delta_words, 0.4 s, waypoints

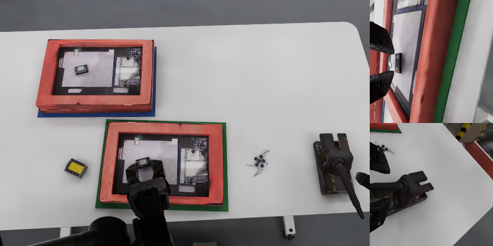R 425 746 178, -27 70 66, 82 53 -23, 44. L -91 819 235, -20 66 72, -96 0 -26, 30. Camera 859, 2 92 39, 100 -2 0

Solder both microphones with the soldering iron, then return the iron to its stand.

R right 2 down 7 away 3 tipleft 1 close 1 L left 2 tipnear 1 open 1
